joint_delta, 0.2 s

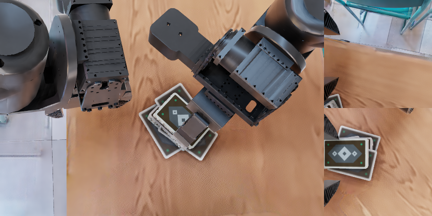R joints -80 -20 98 -97 -149 56 -70, 313 -2 47, 0 0 -100, 72 -69 0, 67. L joints -68 59 -87 -122 155 16 81, 334 174 56, 0 0 -100, 17 -98 0, 71. Camera 150 194 696, 26 -20 -94, -6 -98 19

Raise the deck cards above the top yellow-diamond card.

R502519502517501495500501 L500502500498501499499501
